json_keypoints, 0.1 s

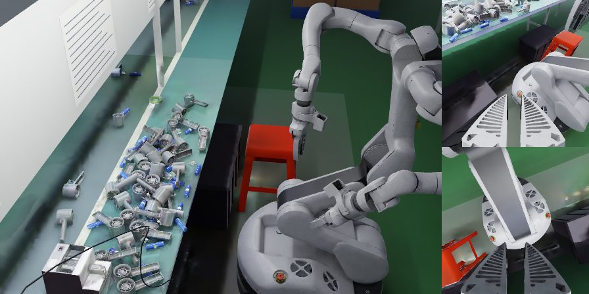R 106 -18 76, 0 0 -100, 39 92 0, 39. L 58 385 76, 44 -43 -79, -71 -71 -1, 29. Base. Camera 257 1645 1234, 8 -82 -56, -99 -10 0
{"right": {"points": [106.3, -17.8, 196.0, 94.9, -44.8, 76.0, 117.7, 9.3, 76.0]}, "left": {"points": [5.5, 437.0, 170.4, 41.1, 367.5, 76.0, 75.7, 402.2, 76.2]}, "base": [0.0, 0.0, 0.000]}

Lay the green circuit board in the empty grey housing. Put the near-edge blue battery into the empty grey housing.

{"right": {"points": [106.4, -17.9, 196.0, 95.0, -45.2, 76.0, 118.0, 9.5, 76.1]}, "left": {"points": [5.6, 437.0, 170.4, 40.8, 367.3, 75.9, 75.9, 402.4, 76.2]}, "base": [10.0, 0.0, 0.000]}
